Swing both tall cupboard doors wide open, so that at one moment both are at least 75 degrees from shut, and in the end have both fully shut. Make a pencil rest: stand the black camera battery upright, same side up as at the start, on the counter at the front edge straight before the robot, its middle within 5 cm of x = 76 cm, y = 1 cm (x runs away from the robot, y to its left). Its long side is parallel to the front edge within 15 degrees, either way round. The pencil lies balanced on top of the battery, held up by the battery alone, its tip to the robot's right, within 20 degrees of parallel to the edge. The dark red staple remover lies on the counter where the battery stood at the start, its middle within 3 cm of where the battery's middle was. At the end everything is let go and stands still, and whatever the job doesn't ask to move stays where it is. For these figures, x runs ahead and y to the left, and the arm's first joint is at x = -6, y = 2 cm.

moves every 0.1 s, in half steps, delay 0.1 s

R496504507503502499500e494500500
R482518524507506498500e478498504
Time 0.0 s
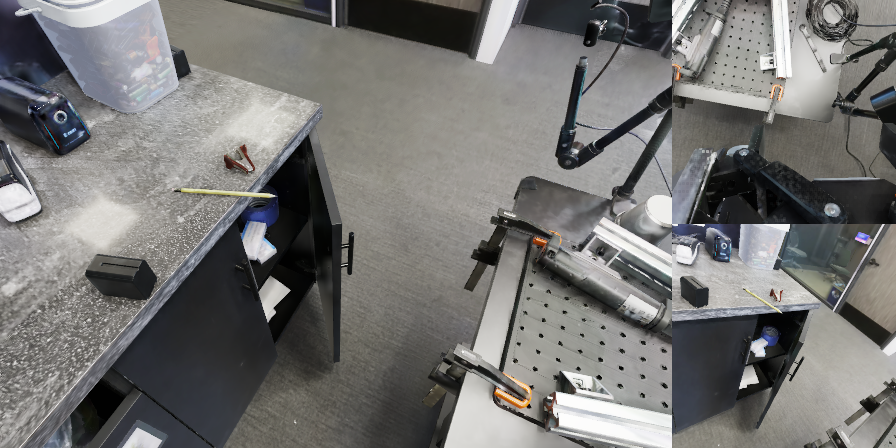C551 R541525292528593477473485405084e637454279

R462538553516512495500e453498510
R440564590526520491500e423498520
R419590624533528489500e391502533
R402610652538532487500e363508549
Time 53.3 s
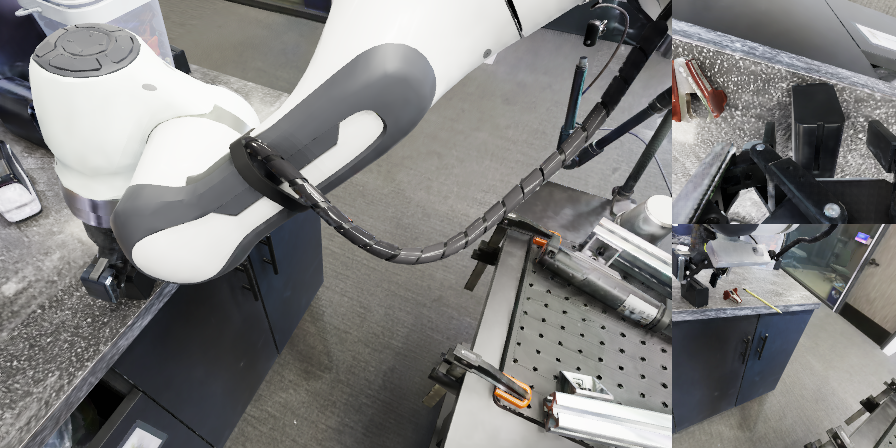C551 R426621322470595504484499401068e557517309

R484526505501494503500
R484524505501494503500
R486520506502494501500
R488514505502494501500
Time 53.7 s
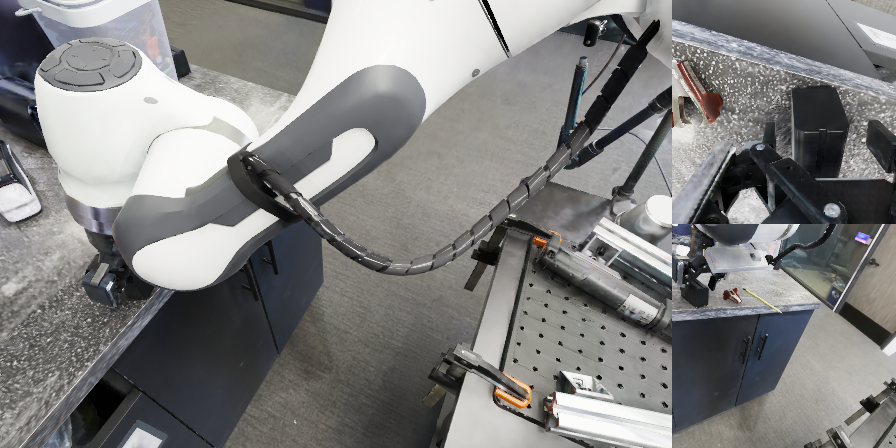C551 R425623322470595504484499401068e556520308

R490510505502494501500
R492506506501494503500
R492506506501494503500
R494506505501494503500
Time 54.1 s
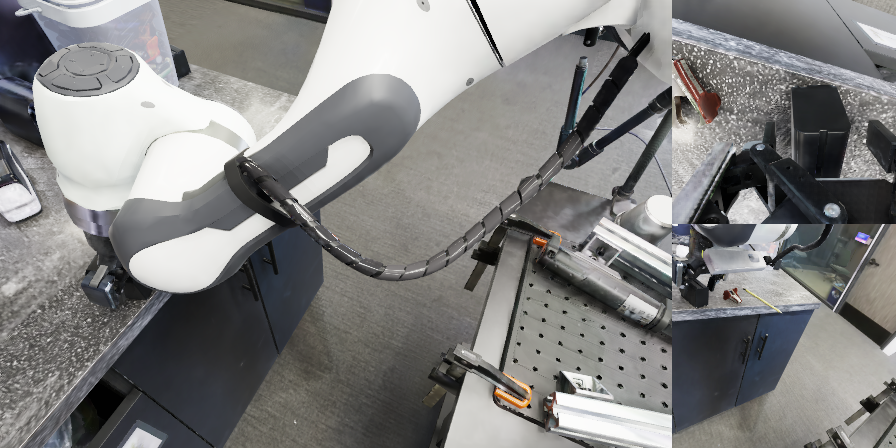C551 R425624322470595504485499401068e555522308

R494506505
R495506503
R495502503
hold
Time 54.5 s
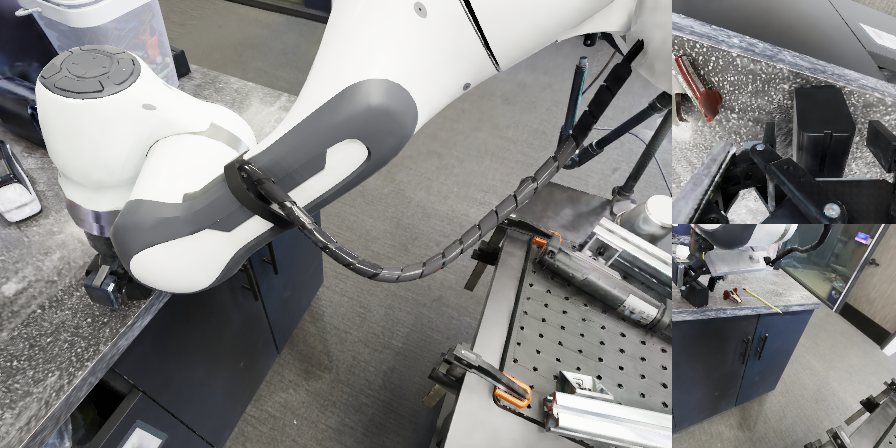C551 R424625323470595504487500401068e555523308

hold
hold
hold
hold
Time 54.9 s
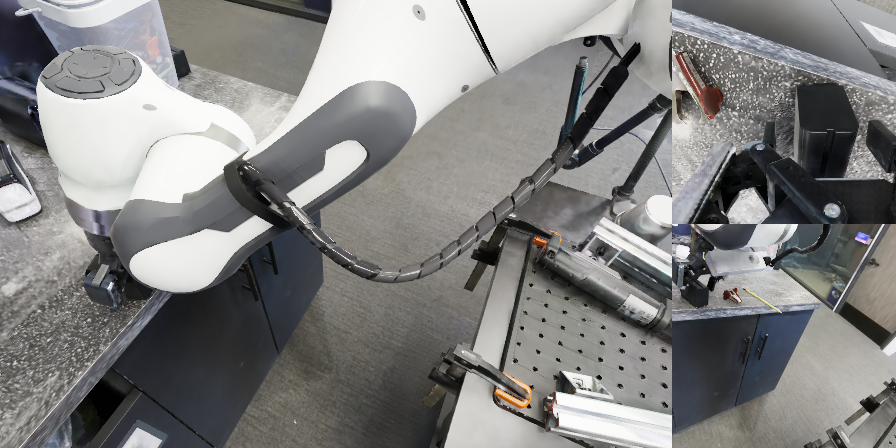C551 R424624323470595504487500401068e555523308

hold
hold
hold
R503502497500500500460
R503502497500500500460
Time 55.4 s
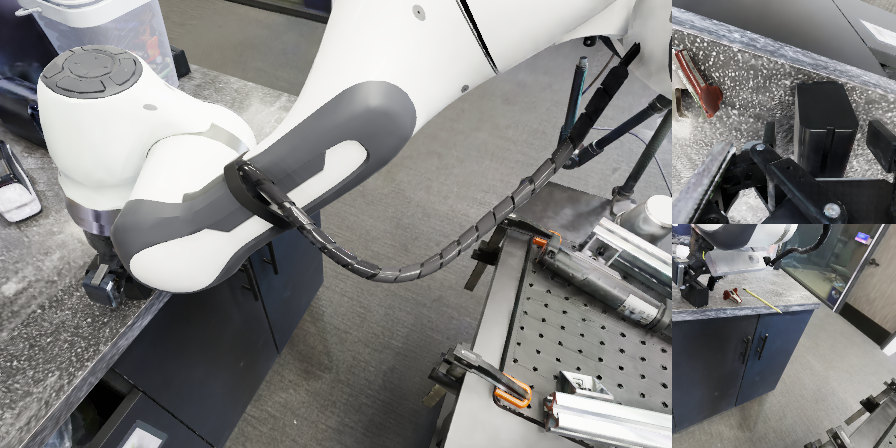C551 R424624323469595504487500401064e555523308

R503502497500500500460
R503500497501500498460
R503500497501500498460
R504500499501500498460
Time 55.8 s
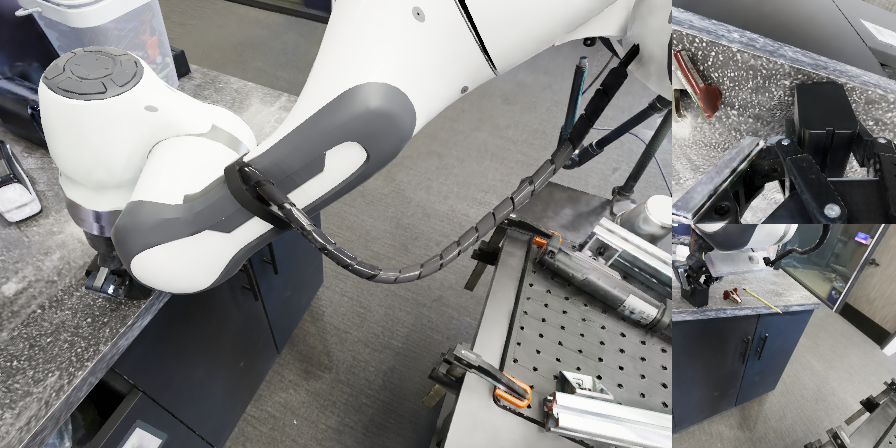C551 R424624323469595504487500401040e555523308

R504500499501500498460
R504500499501500498460
R504500499
R504500499
R504500499
R504500499
R504474499
R504448499
R504410499
